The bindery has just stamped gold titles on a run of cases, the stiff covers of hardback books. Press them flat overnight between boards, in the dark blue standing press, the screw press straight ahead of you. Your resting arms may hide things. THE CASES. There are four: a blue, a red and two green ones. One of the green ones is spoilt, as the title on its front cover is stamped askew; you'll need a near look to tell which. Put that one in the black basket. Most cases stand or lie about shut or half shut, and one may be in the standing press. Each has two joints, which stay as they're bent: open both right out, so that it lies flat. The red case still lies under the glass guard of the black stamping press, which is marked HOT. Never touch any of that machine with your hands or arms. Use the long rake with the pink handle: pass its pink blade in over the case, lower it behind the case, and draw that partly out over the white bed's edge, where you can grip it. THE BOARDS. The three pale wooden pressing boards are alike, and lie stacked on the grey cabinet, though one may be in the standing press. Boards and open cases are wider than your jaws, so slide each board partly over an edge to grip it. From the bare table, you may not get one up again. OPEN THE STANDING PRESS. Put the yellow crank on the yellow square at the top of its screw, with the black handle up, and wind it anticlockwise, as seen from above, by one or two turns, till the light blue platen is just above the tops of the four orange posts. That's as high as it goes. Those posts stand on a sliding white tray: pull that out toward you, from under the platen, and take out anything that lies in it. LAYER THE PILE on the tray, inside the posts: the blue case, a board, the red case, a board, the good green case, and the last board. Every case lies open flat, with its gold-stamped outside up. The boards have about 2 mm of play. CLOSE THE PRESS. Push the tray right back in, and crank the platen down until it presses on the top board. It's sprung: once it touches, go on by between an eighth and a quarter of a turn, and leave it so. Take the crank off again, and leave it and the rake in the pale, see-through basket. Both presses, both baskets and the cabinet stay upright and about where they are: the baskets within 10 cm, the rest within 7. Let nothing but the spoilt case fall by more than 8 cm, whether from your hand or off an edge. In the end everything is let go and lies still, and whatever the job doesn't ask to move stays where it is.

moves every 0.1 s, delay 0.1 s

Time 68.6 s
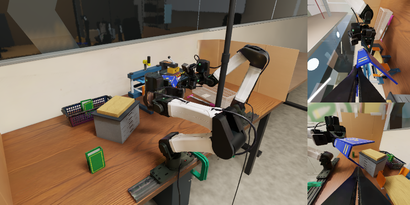C528 R529598485417500444444501583000 L519585460544500590501600499003

hold
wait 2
R495501500500501500500
R489501499500503499500
R486499496500503500500
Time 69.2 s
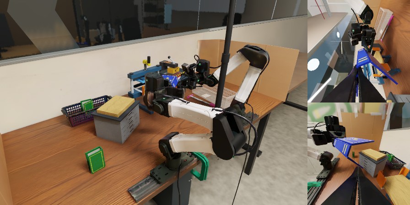C528 R528598484417500444444501583000 L519585460545500590500600500003

R483496496501503502500
R481495497502503503500
R479494497502503503500
R480493492501500503500
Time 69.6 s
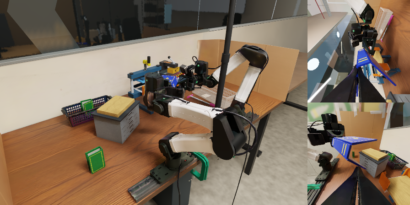C528 R525599482416501446446502584000 L519585460544500590501600499003

R481494487501497503500
R488495484501494502500 L502500500
R494495482501491501500 L503500500
R509501479500490500500 L503499499
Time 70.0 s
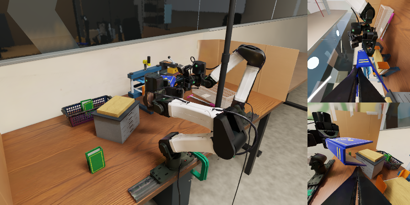C528 R521598483413500450450501587000 L518585460542501591501600499003

R521507477499490498500 L503499499
R530505484499495498500
R534498487499497499500
R533488489
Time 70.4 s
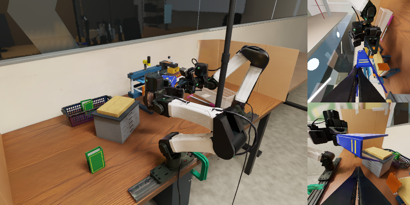C528 R528601476418502443443505582000 L519585459544500590500600499003

R531485492
R527479495500501501500
R523474497
R517466500502502504500
